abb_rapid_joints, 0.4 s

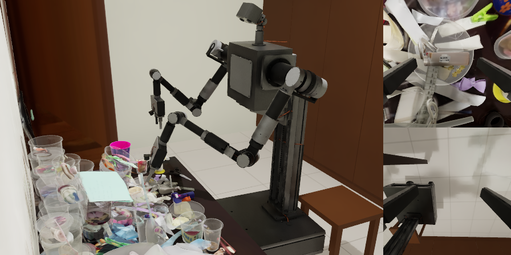R joints 119 -73 -83 -104 15 136 -3, 390 -428 91, -2 0 -100, -2 -100 0, 82. L joints -114 -98 139 -89 1 92 -36, 585 97 49, 39 -11 -91, -25 -97 1, 82. Camera 956 1674 864, -32 -88 -34, -94 34 0
T_ROB_R: MoveAbsJ [119.2,-73.4,-83.0,-104.4,15.5,135.8,-2.6], vmax, fine, tool0;
T_ROB_R: g_MoveTo 81.8;
T_ROB_L: MoveAbsJ [-114.1,-98.2,138.7,-89.2,0.8,91.6,-36.0], vmax, fine, tool0;
T_ROB_L: g_MoveTo 82.0;

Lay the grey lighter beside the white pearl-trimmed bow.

T_ROB_R: MoveAbsJ [118.9,-73.3,-82.8,-104.4,15.6,135.8,-2.7], vmax, fine, tool0;
T_ROB_L: MoveAbsJ [-114.9,-96.8,140.4,-88.7,-0.7,90.7,-38.3], vmax, fine, tool0;
T_ROB_L: g_MoveTo 81.2;
